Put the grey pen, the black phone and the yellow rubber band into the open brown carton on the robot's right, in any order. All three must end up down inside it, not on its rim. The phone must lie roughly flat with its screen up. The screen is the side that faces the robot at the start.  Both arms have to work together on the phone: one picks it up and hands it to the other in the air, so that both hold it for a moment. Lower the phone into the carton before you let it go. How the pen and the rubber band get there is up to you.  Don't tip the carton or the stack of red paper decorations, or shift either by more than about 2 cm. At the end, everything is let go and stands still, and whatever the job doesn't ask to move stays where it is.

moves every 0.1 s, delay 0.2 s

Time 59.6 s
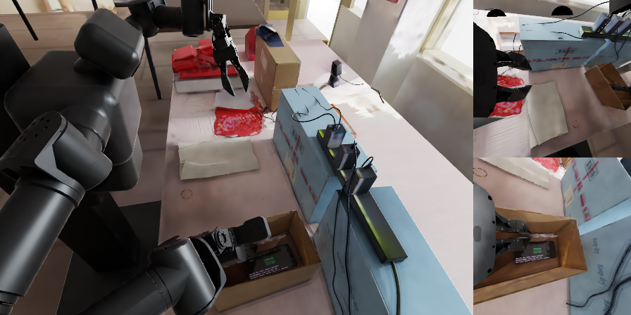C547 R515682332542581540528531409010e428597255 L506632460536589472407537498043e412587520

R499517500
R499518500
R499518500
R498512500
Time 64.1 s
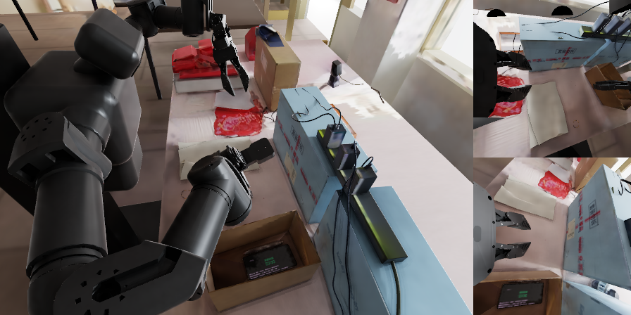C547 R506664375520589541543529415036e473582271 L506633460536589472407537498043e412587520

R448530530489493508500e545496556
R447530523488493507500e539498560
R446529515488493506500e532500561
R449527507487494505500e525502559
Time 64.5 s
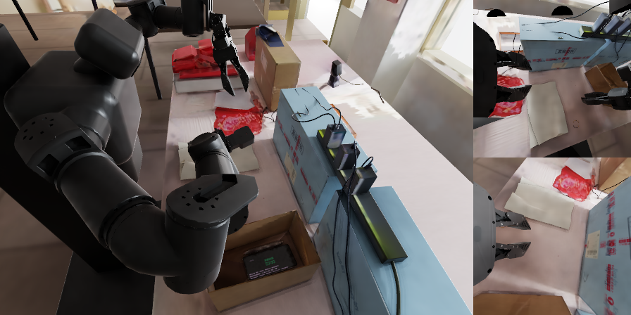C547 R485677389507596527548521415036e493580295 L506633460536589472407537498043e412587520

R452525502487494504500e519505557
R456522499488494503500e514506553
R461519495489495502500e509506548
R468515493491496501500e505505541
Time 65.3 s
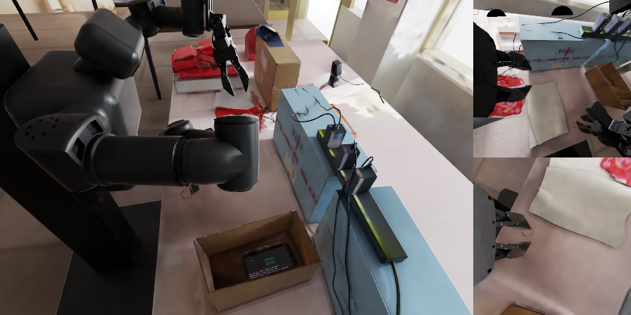C547 R459689388501600502557501418036e502582327 L506633460536589472407537498043e412587520

R498502499
hold
hold
hold
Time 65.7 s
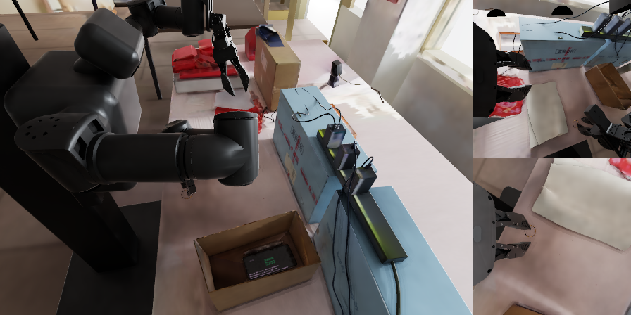C547 R458690387500600500557500418036e502582330 L506633460536589472407537498043e412587520

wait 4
R500501500
R500502499
R500502499
R500503499e500512492
R500503500e500513491
R498502500
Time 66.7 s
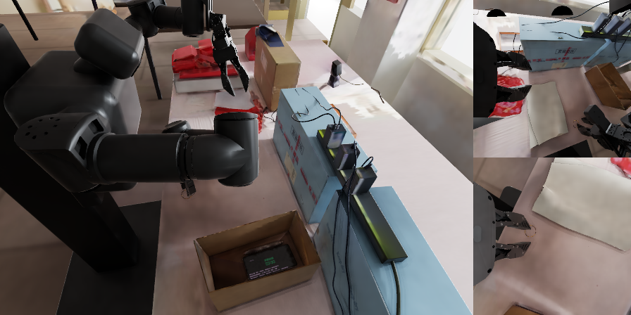C547 R458691387501600499558499418036e502584330 L506633460536589472407537498043e412587520

R500502500
R501502500
R500503499
R500503499e500508495
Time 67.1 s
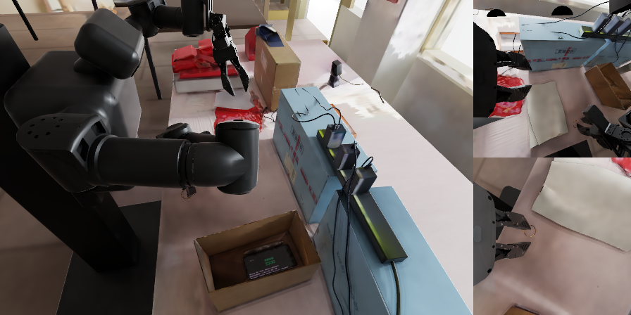C547 R458692387500600499557500418036e502587328 L506633460536589472407537498043e412587520

R500503499e500509494
R499502500
R500502500
R500502500
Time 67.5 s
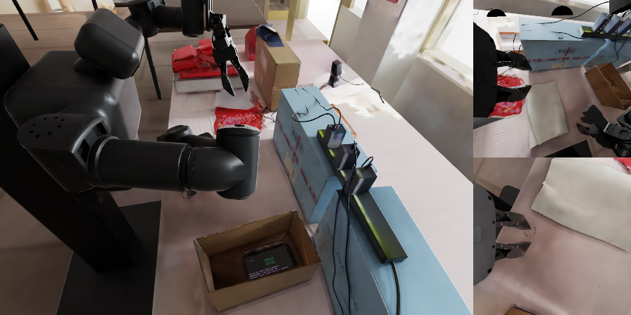C547 R458693387500600499558500418036e502589327 L506633460536589472407537498043e412587520

R500502500
R500503499
R500503499e499508495
R500503499e499509495
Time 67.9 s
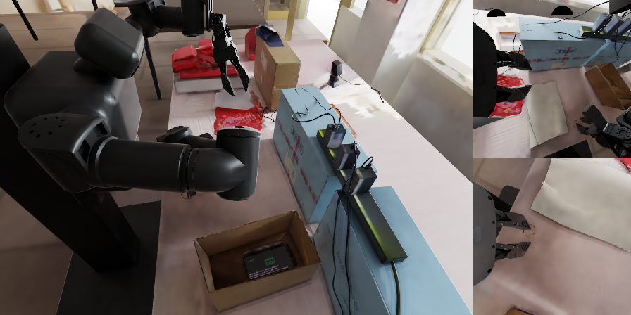C547 R458694387500600499557500418036e502590327 L506633460536589472407537498043e412587520

R499503500
R500502500
R500502499
R500503499
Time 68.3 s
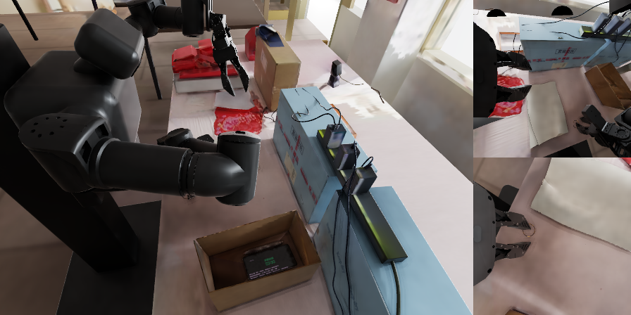C547 R458695386500600500558500418036e502592326 L506633460536589472407537498043e412587520

R500503499
R500503500
R500503500
R500503499e499507496
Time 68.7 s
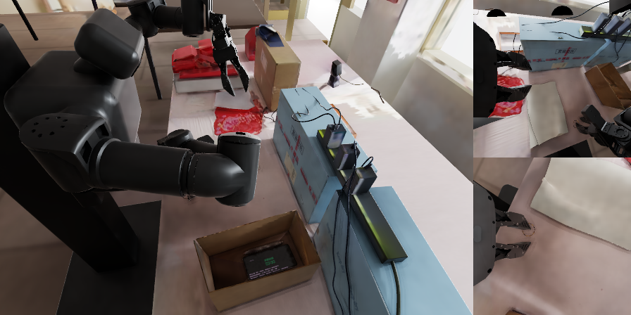C547 R458696386500600499557500418036e502593326 L506633460536589472407537498043e412587520

R500503499e499507495
R499502500
R500502500
R500502500
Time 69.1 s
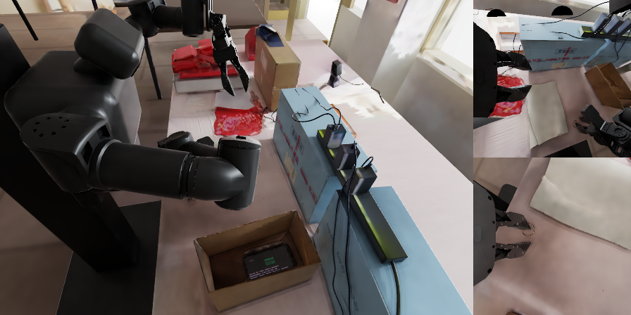C547 R458697386500600499557500418036e502594325 L506633460536589472407537498043e412587520

R500503500
R500503500
R500503500
R500503500
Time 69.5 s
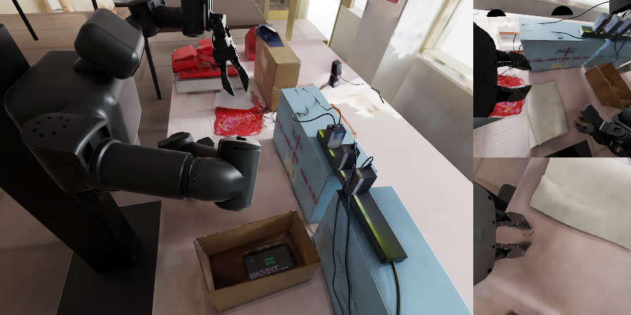C547 R458698386500600499557500418036e502595325 L506633460536589472407537498043e412587520

R499503500
R499503500e499506496
R499503499e499506496
R500502500
